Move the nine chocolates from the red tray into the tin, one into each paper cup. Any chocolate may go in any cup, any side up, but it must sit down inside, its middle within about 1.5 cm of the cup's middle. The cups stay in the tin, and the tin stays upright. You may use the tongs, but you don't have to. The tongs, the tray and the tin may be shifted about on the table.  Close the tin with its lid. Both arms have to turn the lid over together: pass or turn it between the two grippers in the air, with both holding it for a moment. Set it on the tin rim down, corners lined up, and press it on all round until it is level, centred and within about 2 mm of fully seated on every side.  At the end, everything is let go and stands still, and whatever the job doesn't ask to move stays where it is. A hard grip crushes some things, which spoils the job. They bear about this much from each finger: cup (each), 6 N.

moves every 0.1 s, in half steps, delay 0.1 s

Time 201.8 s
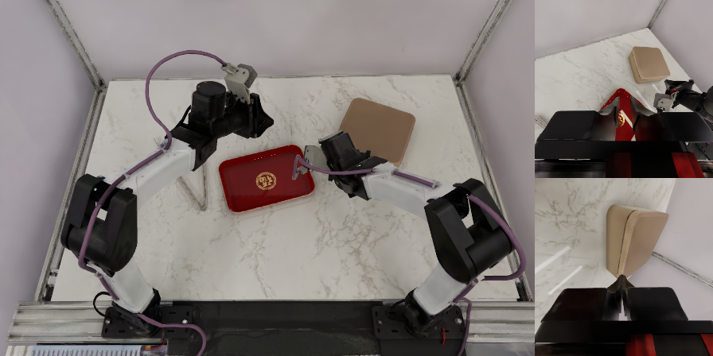C560 R560718386518570569513428569000 L497690400566535566575470441022

R492470512507502508500
R492470512507502508500
R492470512507500508500
R494478508506500505500
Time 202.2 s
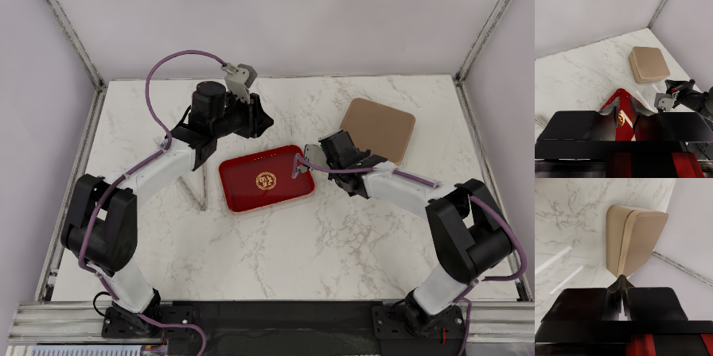C560 R559715387517569570514428567000 L497690400566535566575470441022

R498490504
hold
R500504500
R502504501
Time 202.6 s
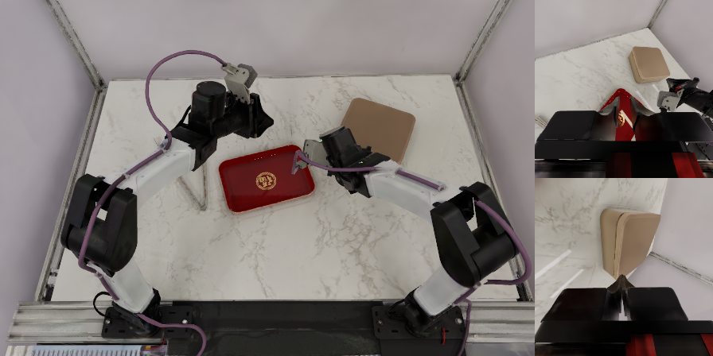C560 R559714387516568571515427566000 L497690400566535566575470441022

R500504500
R500504500
R500504500
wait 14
R511500526496500503500
R521500551495500506500
R530510574488500510500
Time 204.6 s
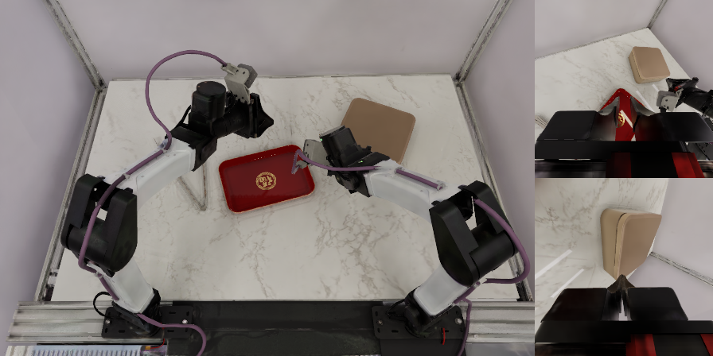C560 R560714390516569571518428567000 L497690400566535566575470441022

R532520579482496509500
R517524556482492504500
R504550518476488499500
R498572486471488492500
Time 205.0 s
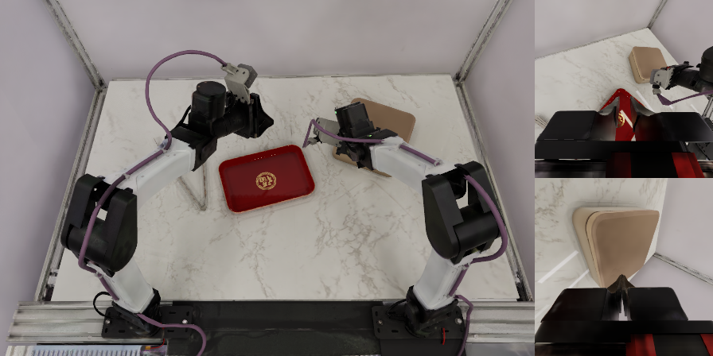C560 R566716401516573567523432569000 L497690400566535566575470441022

R497584470465488489500
R502586465464492486500
R500558473475492492500
R501554467476494494500
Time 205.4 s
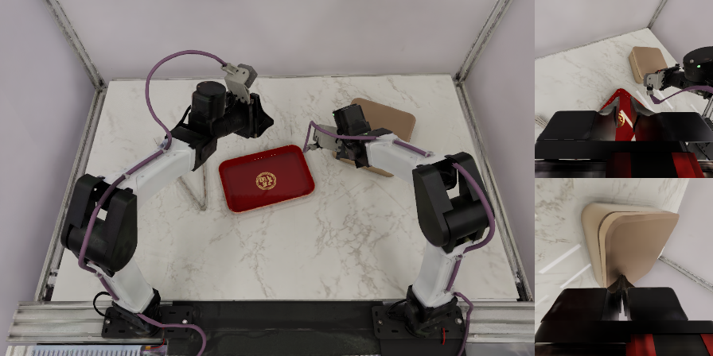C560 R566723401518577561519437575000 L497690400566535566575470441022

R497512476490494502500
R490470488505494507500
R482450513505494507500
R473430536505494507500
R466440563504494504500
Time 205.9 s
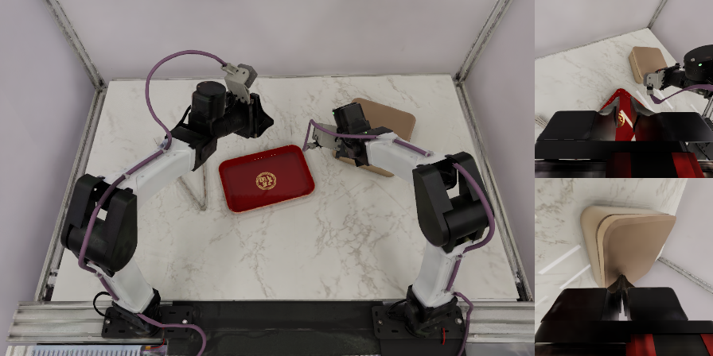C560 R565719403516577562519436575000 L497690400566535566575470441022

R462464579504496504500
R473510554496496500500
R477542545488496496500
R476540548490496497500
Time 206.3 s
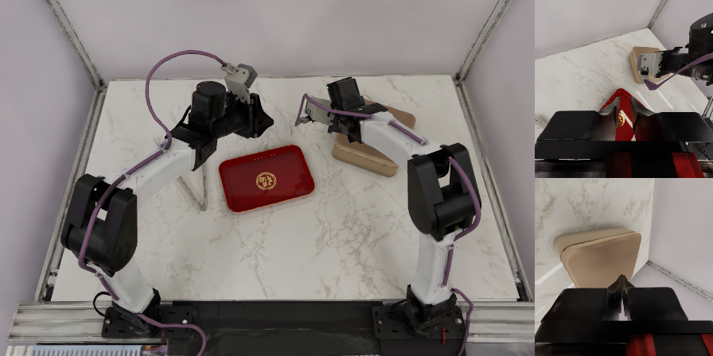C560 R560715415514575565521434572000 L497690400566535566575470441022

R476518551
R485536526490496497500
R497562492481496493500
R501560480479496492500
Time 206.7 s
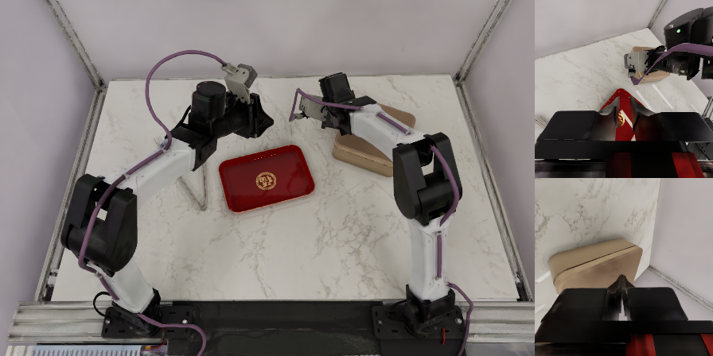C560 R557720422515576563520435573000 L497690400566535566575470441022

R506570476476496490500
R506572471474496489500
R505570469475496492500
R506568467474496494500
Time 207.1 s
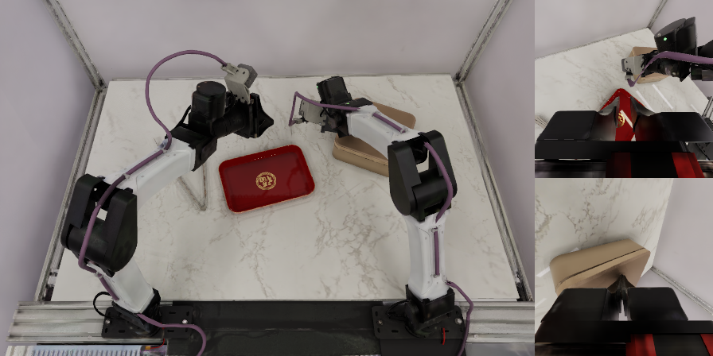C560 R558723422518577561519436575000 L497690400566535566575470441022

R499520475488494501500
R495474488502494505500
R517460497502494505500
R542448506502494505500
R563436514503494504500
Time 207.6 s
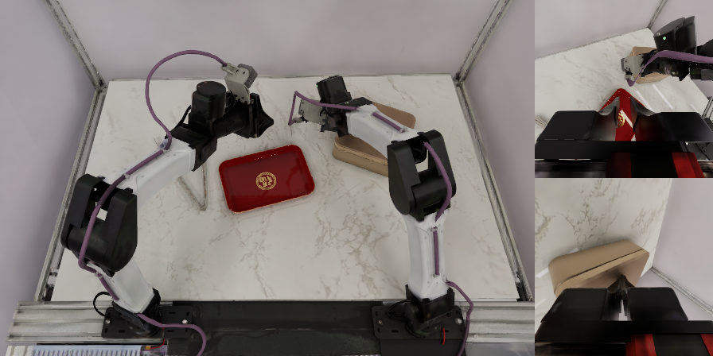C560 R558722422515578561519437575000 L497690400566535566575470441022

R583446522505496503500
R584458529508494502500
R577472534511492501500
R550476530511490501500
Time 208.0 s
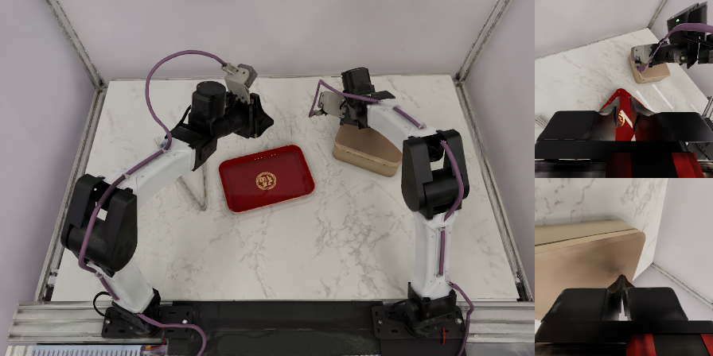C560 R574720426517578560522438575000 L497690400566535566575470441022

R522508514500490500500
R500540496490488497500
R488548489487488498500
R488572480479490496500
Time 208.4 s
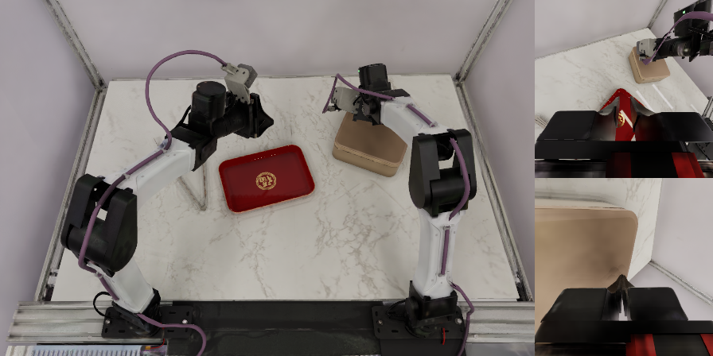C560 R579721428516578560521438575000 L497690400566535566575470441022

R490588470473492495500
R491574473478492495500
R492572471477492497500
R489548474482492500500
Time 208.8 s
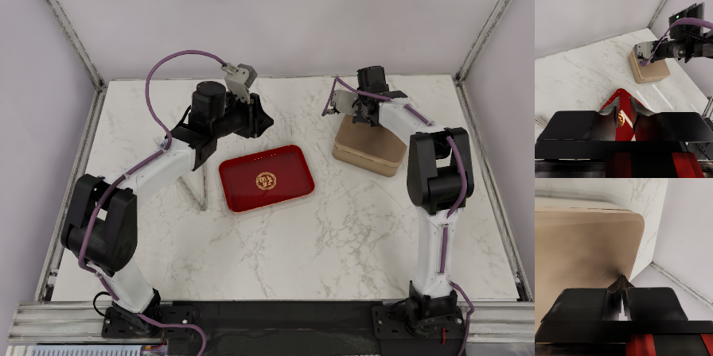C560 R579723428518578560520437575000 L497690400566535566575470441022

R488522480490494502500
R487500487496494503500
R486476493504494504500
R500454460506494505500
R516434425506494505500
R527444404509494505500
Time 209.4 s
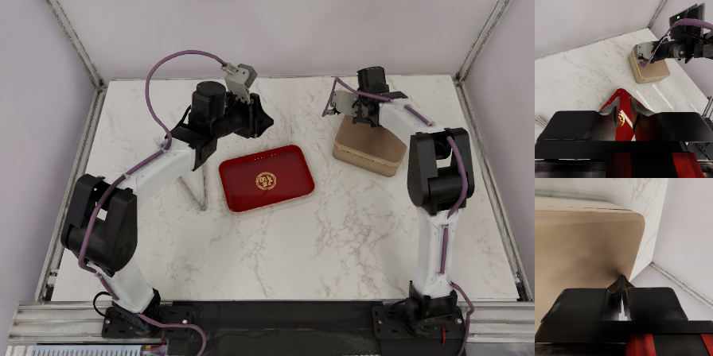C560 R579722424516579559519439577000 L497690400566535566575470441022

R531454408513494505500
R534480419514496503500
R524498447511494501500
R509528469498494499500
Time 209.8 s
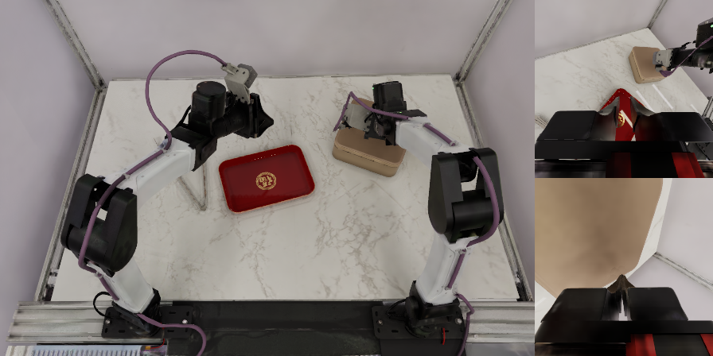C560 R585719409516578561521437575000 L497690400566535566575470441022

R498546486492492498500
R496540491492494498500
R497564480481494497500
R499580470475494496500
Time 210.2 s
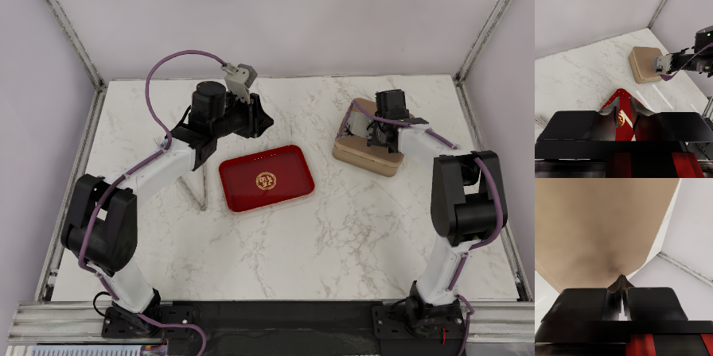C560 R585722408515579559520439577000 L497690400566535566575470441022

R498566472479494498500
R497562470479494498500
R495516479493494501500
R493472492507494504500
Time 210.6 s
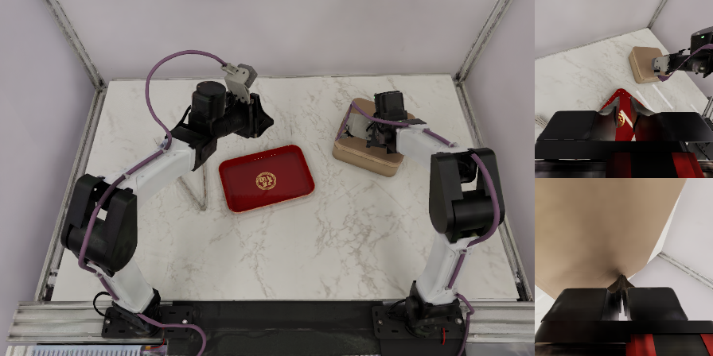C560 R586723409517578560519438576000 L497690400566535566575470441022

R491432487506492505500
R489392481506488505500
R486388457507476504530
R481396441508464502530
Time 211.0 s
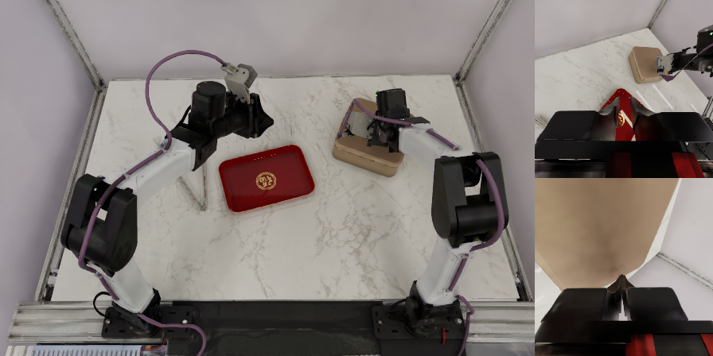C560 R585714408513578562518437575004 L497690400566535566575470441022

R478430419506452501526
R476470402499446497500
R472492401495442497500
R467494405497440496500
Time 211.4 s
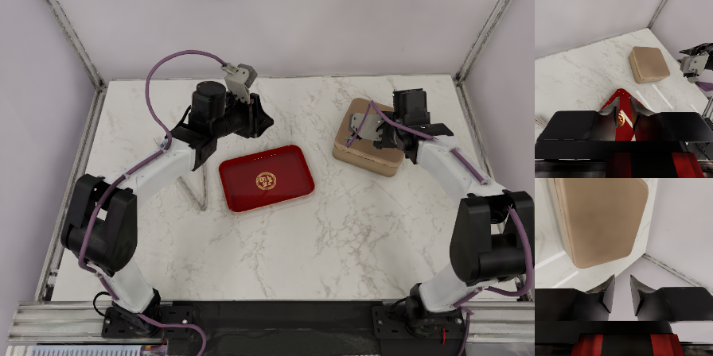C560 R583703396500574567504433574030 L497690400566535566575470441022

R466490409501440498500
R465490410501442498500
R469496433500452500500
R470502440498456499500
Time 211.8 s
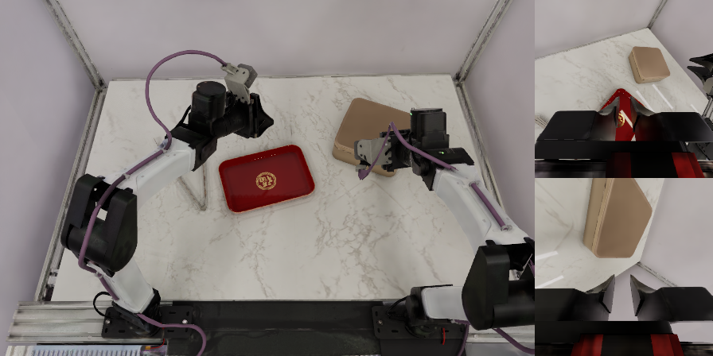C560 R580698385485571568487430570030 L497690400566535566575470441022

R472512445496460500500
R474518442494464499500
R476514445496468500500
R477512452496472500500
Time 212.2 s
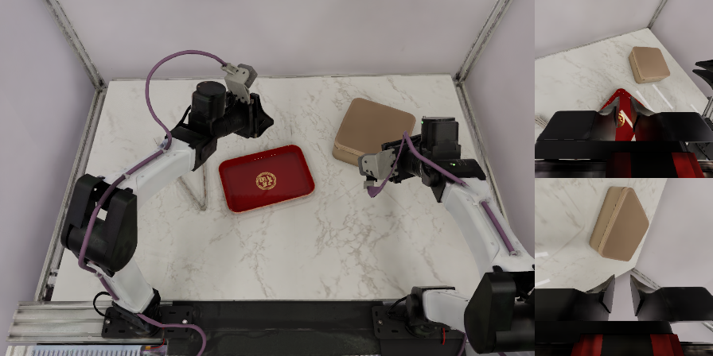C560 R578696380476571566477430567030 L497690400566535566575470441022

R479516458496474500500
R481518461495476502500
R481520461495478502500
R483518462495480502500
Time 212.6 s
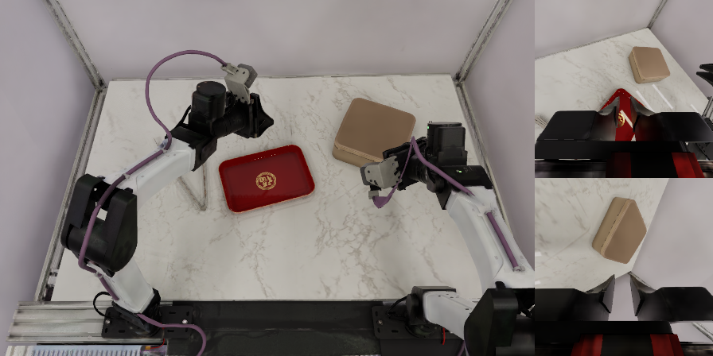C560 R577695377472571565472429565030 L497690400566535566575470441022

R481516461495480502500
R483518467495484502500
R487522473495486502500
R487524478495488502500
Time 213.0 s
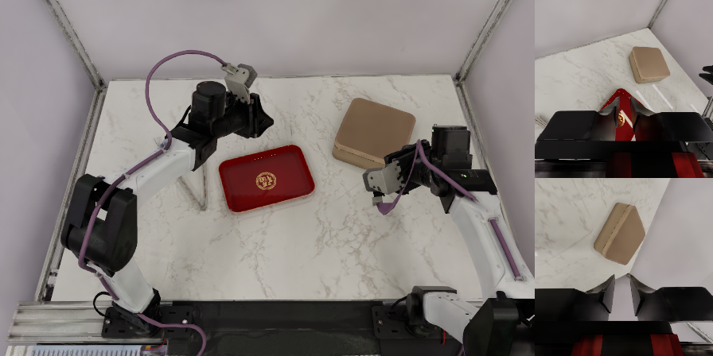C560 R577694375469570564469429563030 L497690400566535566575470441022

R488524480493490501500
R489524481493492501500
R489522481495492502500
R490520484495494502500
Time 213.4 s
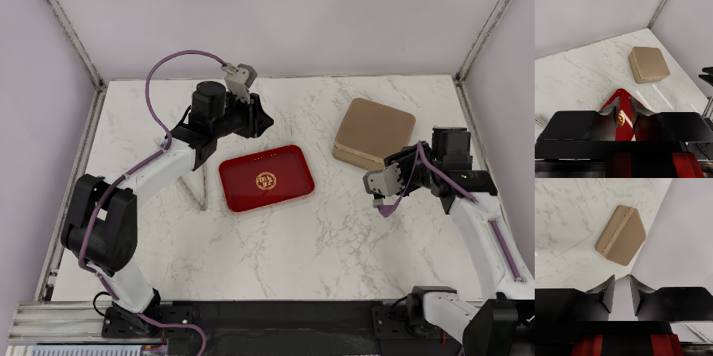C560 R576696374467571562468430564030 L497690400566535566575470441022

R492510489
R496502496
hold
hold
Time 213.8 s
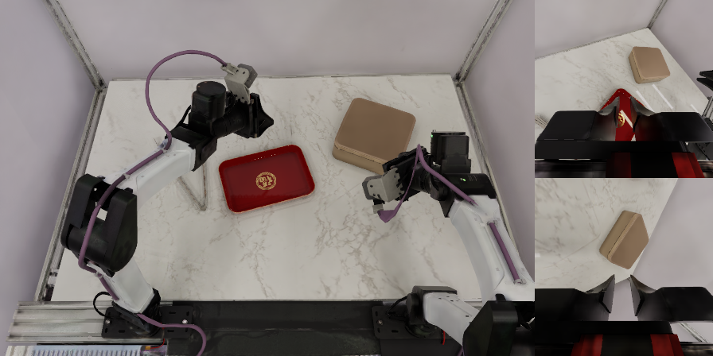C560 R575698372466572560467431564030 L497690400566535566575470441022

hold
hold
hold
hold
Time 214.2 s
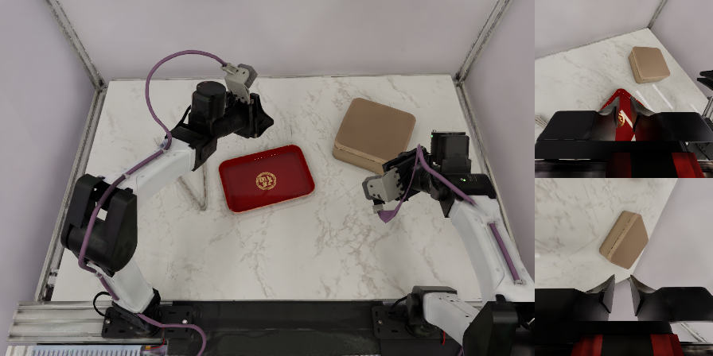C560 R575698372466572560467431564030 L497690400566535566575470441022

hold
hold
hold
hold
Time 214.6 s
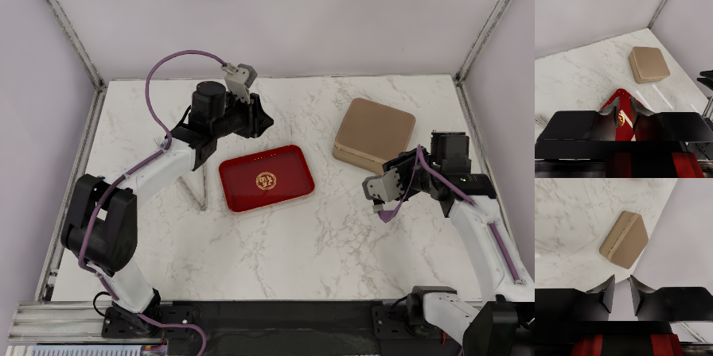C560 R575698372466572560467431564030 L497690400566535566575470441022

hold
hold
hold
hold
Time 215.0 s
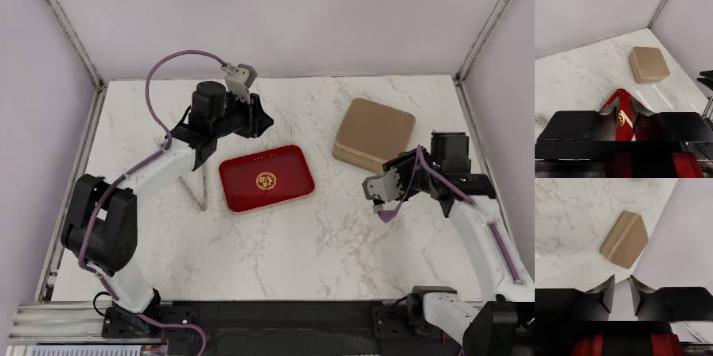C560 R575698372466572560467431564030 L497690400566535566575470441022

done
